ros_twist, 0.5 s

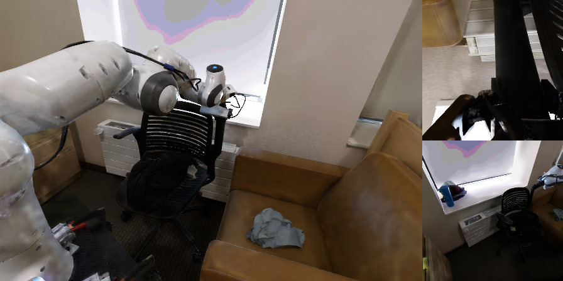R 899 174 77, 48 16 -86, -30 95 0, 53. Camera 20 -416 523, 71 52 -48, 62 -78 8

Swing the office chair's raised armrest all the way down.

twist: {linear: {x: 0.001, y: 0.000, z: 0.004}, angular: {x: -0.02, y: 0.00, z: 0.01}}
gripper: {position: 0.013}
